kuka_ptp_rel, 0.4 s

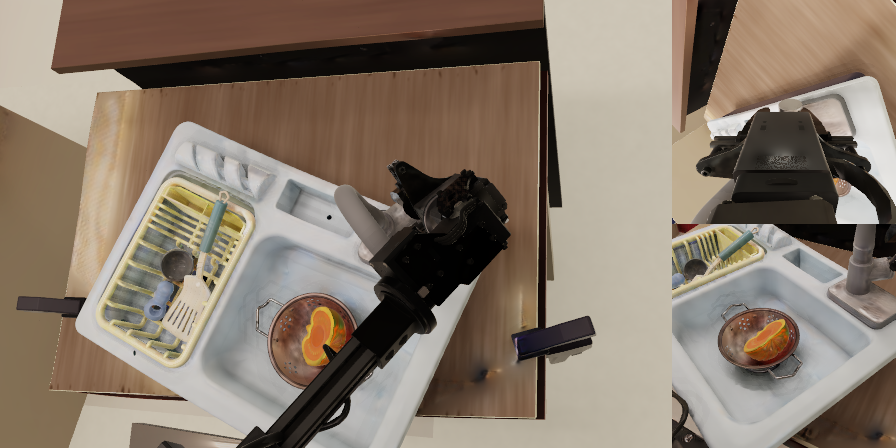R joints -37 9 9 38 75 4, 316 -123 150, 35 44 -83, -70 -47 -55, 24. Camera 138 -258 779, 24 31 -92, 4 -95 -31

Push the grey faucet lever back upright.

PTP_REL {A1 2.66, A2 0.34, A3 -2.56, A4 -2.35, A5 0.19, A6 3.79}
GRIP(23.7)
